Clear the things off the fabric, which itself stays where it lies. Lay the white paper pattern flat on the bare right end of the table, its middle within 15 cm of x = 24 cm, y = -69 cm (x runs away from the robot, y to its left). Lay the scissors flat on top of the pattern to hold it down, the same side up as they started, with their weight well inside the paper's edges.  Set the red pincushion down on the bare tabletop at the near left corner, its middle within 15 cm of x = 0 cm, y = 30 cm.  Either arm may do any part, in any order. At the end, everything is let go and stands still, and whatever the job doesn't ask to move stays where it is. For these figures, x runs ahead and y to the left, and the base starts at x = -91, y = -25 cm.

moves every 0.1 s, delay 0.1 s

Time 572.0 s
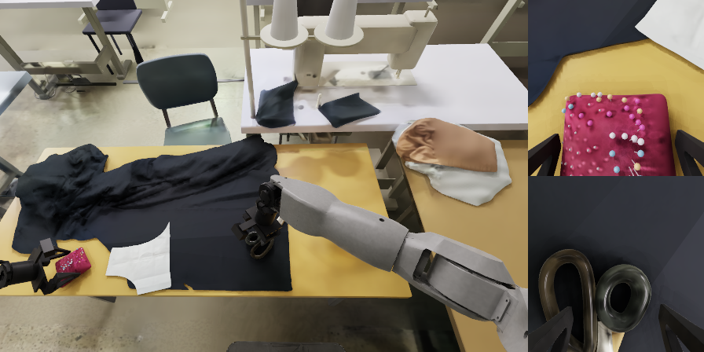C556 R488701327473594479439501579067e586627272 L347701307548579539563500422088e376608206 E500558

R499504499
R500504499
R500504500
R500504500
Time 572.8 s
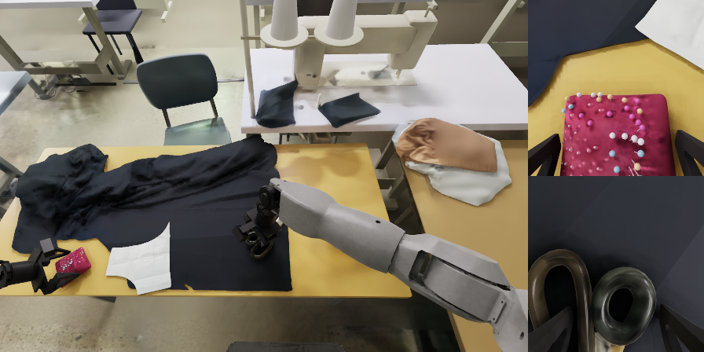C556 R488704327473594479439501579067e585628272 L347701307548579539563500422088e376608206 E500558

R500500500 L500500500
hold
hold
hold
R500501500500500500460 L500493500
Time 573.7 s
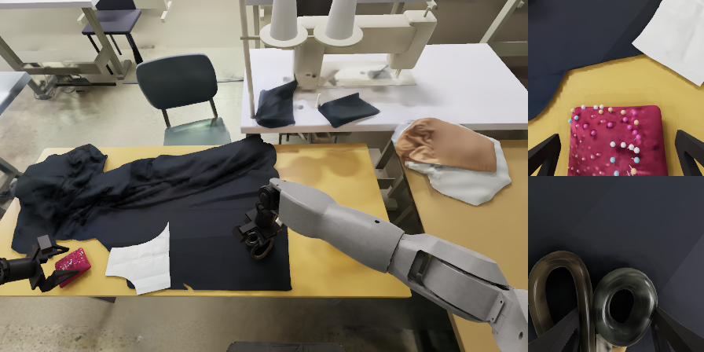C556 R488704326474594477439502579053e585628272 L348694308548578539563500422088e374605204 E500558

R500488502501501500460 L547471514495519507500
R508476500501502500490 L565485522494524508500
R514463497500503501490 L564493525496523508500
R512471499 L540493521499515505500
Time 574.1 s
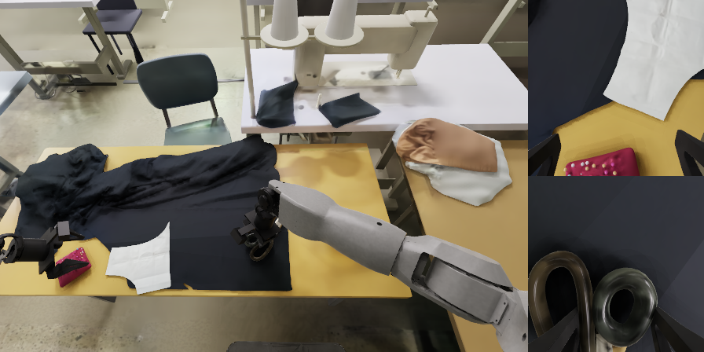C556 R489699322473594478439501580053e589628270 L370686313549585519538499408088e369598205 E500558

R530484502501506500490 L530496521500511504500
R529492498500506500490 L517499514500507504500
R539490490499507501490 L528507514499510505500
R533493492499507500490 L525505512499508503500
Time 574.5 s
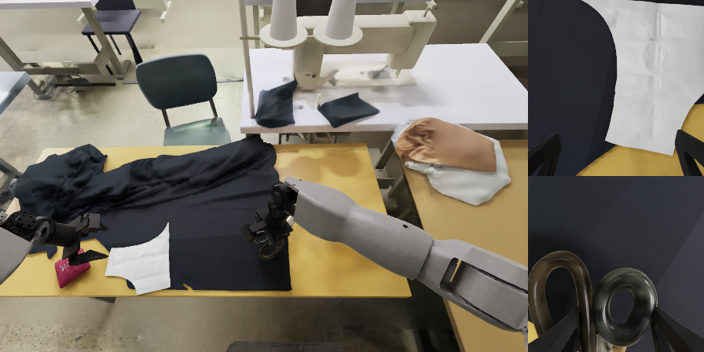C556 R500696323472594482446500584053e600627266 L379687319545588512526500403088e371600212 E500558

R540493488499508500490 L516516508499505502500
R533495492500507500490 L507510506
R539492490500508501490 L501518503
R531493493500507500490 L500512501
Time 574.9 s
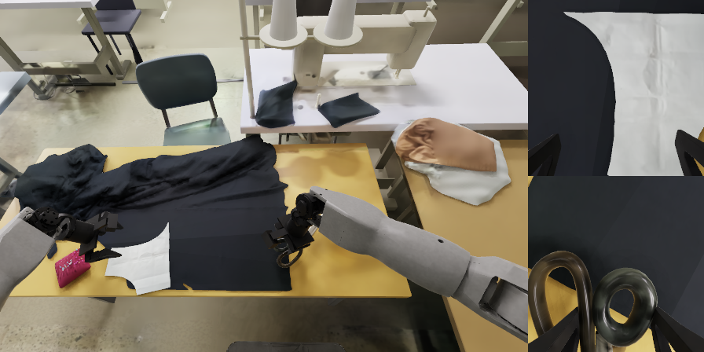C556 R512696317471594484454501589053e611626259 L384692320545589509521499402088e373604215 E500558

R540493489499508500490 L501511501
R532494492499506500490 L503505501
R540493489500508501490 L501506502
R533495494500507500490 L500504501
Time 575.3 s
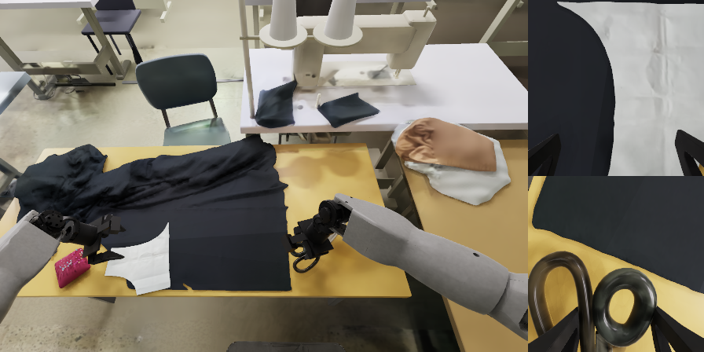C556 R527696313469594487465501594053e624624249 L384696320545589509521499402088e375606216 E500558

R540493489500508501490
R533495490499506500490
R540493488500508501490
R532495490499506500490
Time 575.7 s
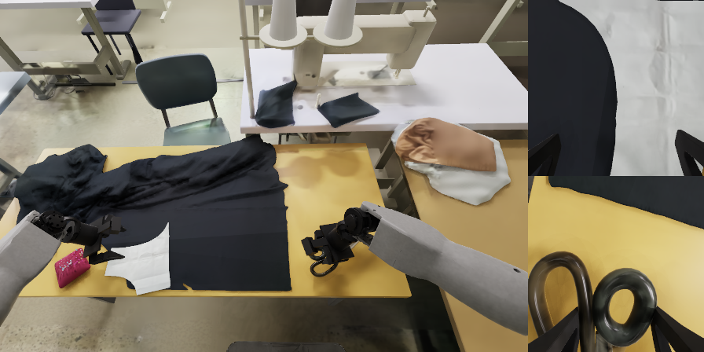C556 R541696309467594491474501597053e635620240 L384697321545589509522499402088e375607216 E500558

R537493490500508500490
R548495487499510499490
R546493488500509500490
R543496487499507499490e524480473
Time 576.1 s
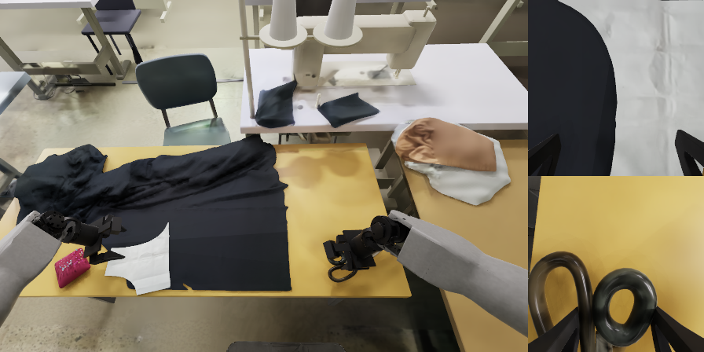C556 R554695305466594496486499599053e643615232 L384697320545589509522499402088e375607216 E500558

R528497491499505500490e515487481
R514495494500503501490
R501492497
R498491501
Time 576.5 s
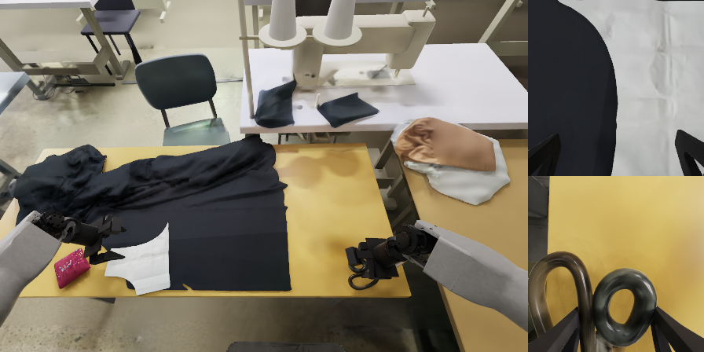C556 R565697300468595496492502600053e649609225 L384697321544589509522499402088e375607216 E500558

R498491505
R498492505
R499492505
R498492504
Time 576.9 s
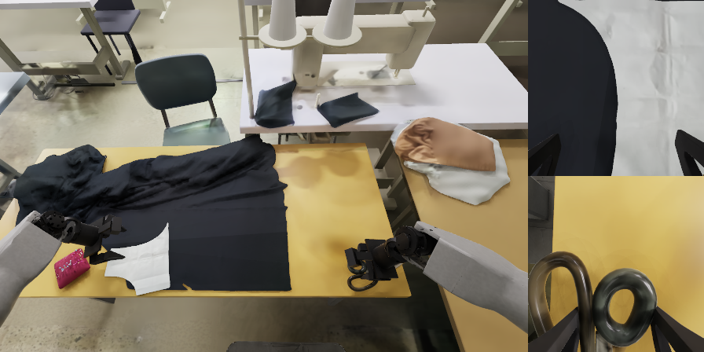C556 R565696300467594496492501600053e650609224 L384697320544589509522499402088e375607216 E500558

R498493503
R498495502
R500497503
R500497502
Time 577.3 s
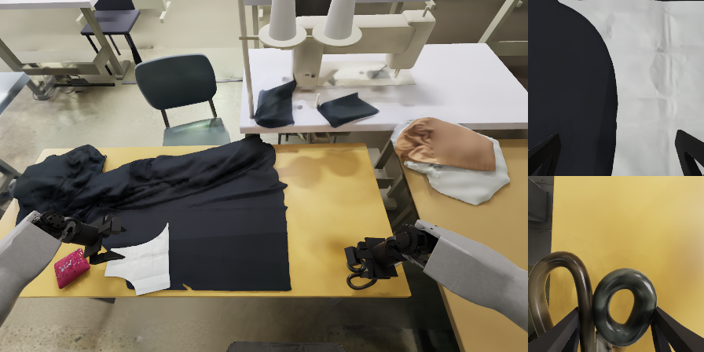C556 R564695301466594497492500600053e650609224 L384697320544589509522499402088e375607216 E500558

R501498501
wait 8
L500498501
hold
hold
hold
hold
hold
L500501499500501500460
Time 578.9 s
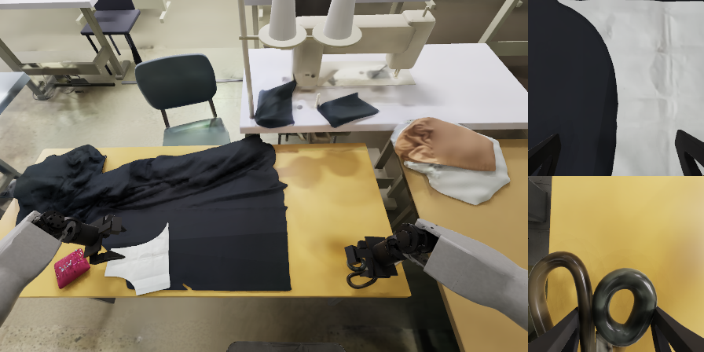C556 R564695301466594497492500600053e650609225 L384697321544589509522499402088e375607216 E500558

L500504498500501500460
L501506498500500500463
L501507498500499500484
L501505499
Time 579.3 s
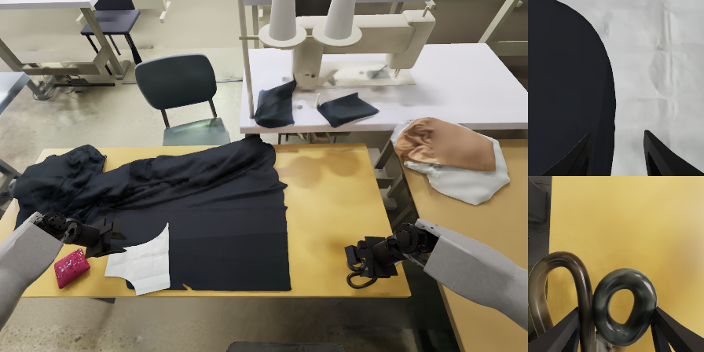C556 R564695301466594497492500600053e650609225 L385699320544589509521499402038e376608216 E500558

L500505499
L500505499
L500504499
L500504499
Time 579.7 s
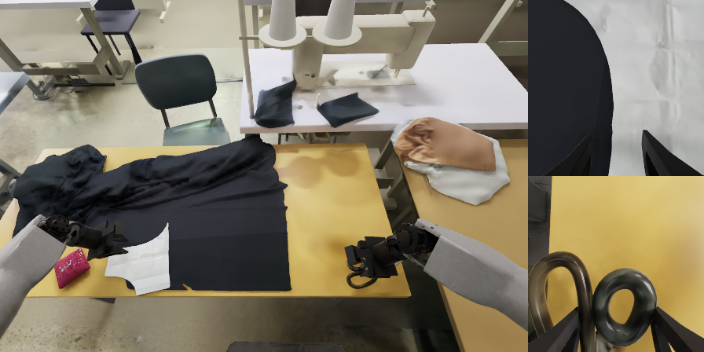C556 R564695301466594497492500600053e650609225 L385701319544589509521499402037e377609216 E500558

L500504500
L500504500
L500503500
L500503500
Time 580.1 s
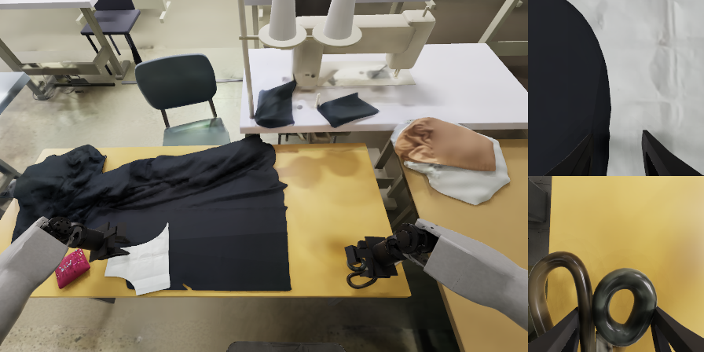C556 R564695301466594497492500600053e650609225 L385703319544589509521499402037e377610217 E500558

L499503500
L500503501
L500504500
L500500500
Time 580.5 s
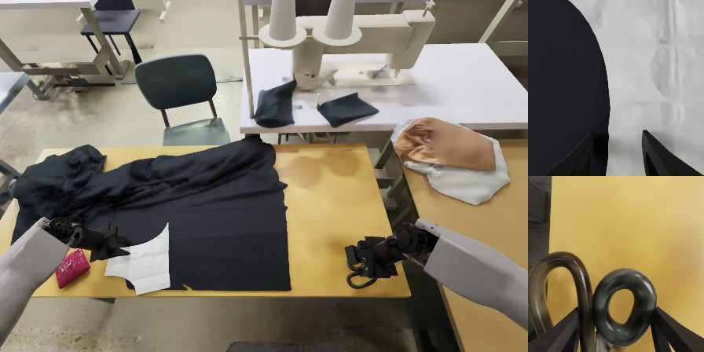C556 R564695301466594497492500600053e650609224 L385704319545589509521499402037e378610217 E500558

hold
hold
hold
L499501500500500500462
L499500501500500500462
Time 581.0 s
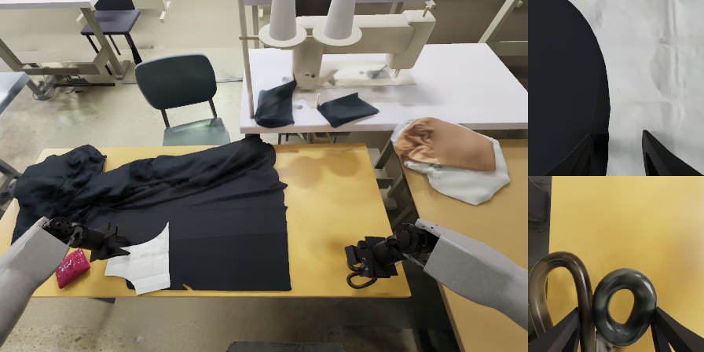C556 R564695301466594497492500600053e650609224 L385704320545589509521500402030e378610217 E500558

L500500499500500500477
L501500497499500500492
L501499498499500500492
L500499500500500500492
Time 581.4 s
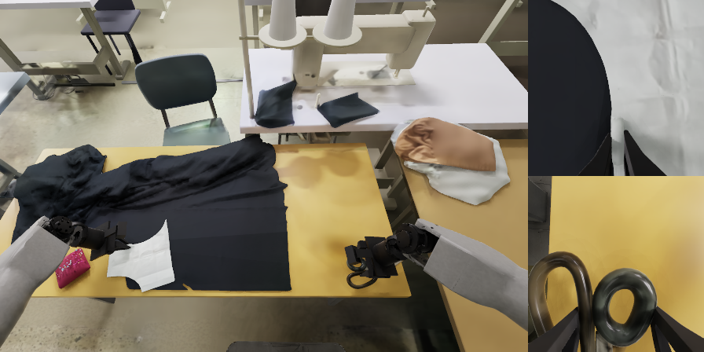C556 R564695301466594497492500600053e650609225 L385704321544589510521501402009e378610218 E500558

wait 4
L505496501
L510493502
L522487505500501499492
L532483507500502499492
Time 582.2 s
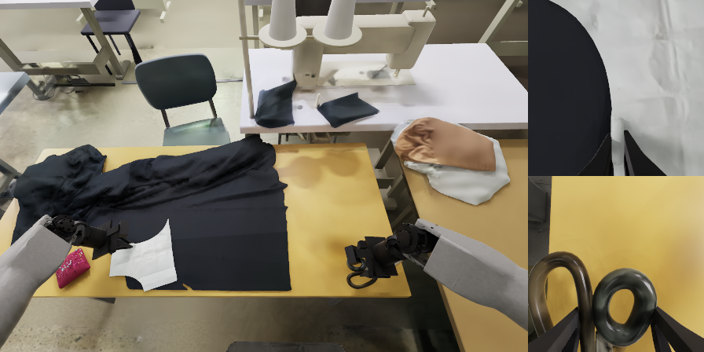C556 R564695301466594497492500600053e650609225 L389702321544589510521500402009e378611217 E500558

L547484510500503500492
L558488514
L566493515500503499492
L570494519501503498492
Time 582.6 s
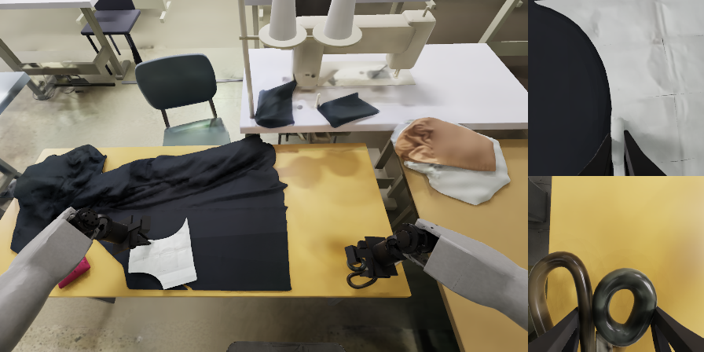C556 R564695301466594497492500600053e650609224 L406700323544590507518498402009e380613218 E500558

L568492522502503499492
L567492523502503499492
L567493522502503499492
L568493522
